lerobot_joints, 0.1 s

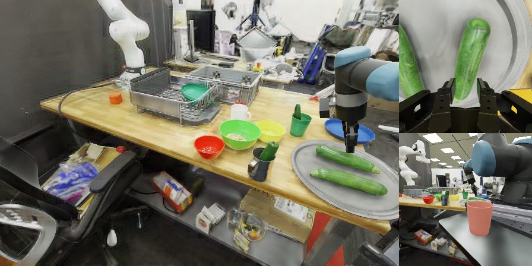R joints -208 -69 128 -144 -110 -63, 408 -161 87, -23 -26 -94, 59 -80 8, 32. Camera 181 519 454, 74 -39 -54, -46 -89 2
{"j1.pos": -208.1, "j2.pos": -68.7, "j3.pos": 127.9, "j4.pos": -144.4, "j5.pos": -109.8, "j6.pos": -62.5, "grip.pos": 37}

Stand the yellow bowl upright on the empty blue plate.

{"j1.pos": -201.6, "j2.pos": -65.4, "j3.pos": 124.2, "j4.pos": -151.3, "j5.pos": -105.3, "j6.pos": -62.0, "grip.pos": 37}
